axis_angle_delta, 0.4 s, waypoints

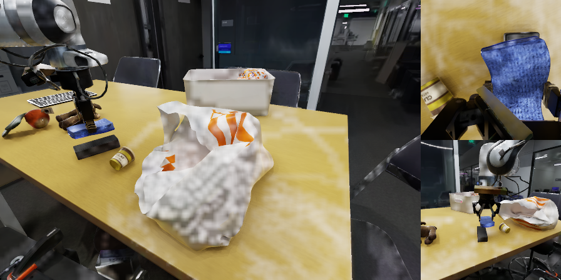R 438 261 95, 1 1 -100, 51 86 2, 57. Camera 70 -296 333, 81 37 -46, 41 -91 -1

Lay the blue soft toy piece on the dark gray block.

position: 1.4 1.4 -2.7; rotation: -0.37 0.75 0.55 1.5; gripper: 1.8
